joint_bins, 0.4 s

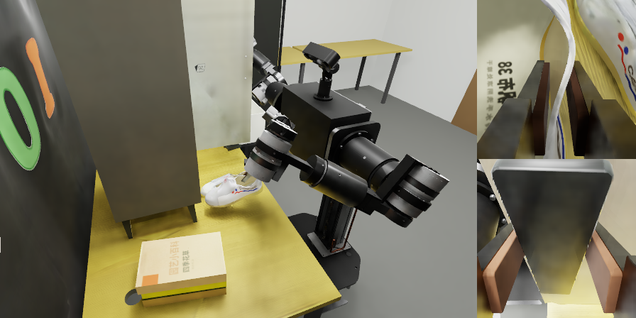R joints 55 16 1 -107 160 87 -27, 175 -391 549, 2 82 -57, 100 -2 0, 30. L joints -30 114 7 -102 100 -71 65, 291 -46 152, 49 -25 -84, -30 -95 11, 9. Camera 634 813 883, -28 -77 -56, -94 34 0

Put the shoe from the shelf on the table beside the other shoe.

128 128 128 128 128 128 128 86 189 137 127 133 174 84 117 0
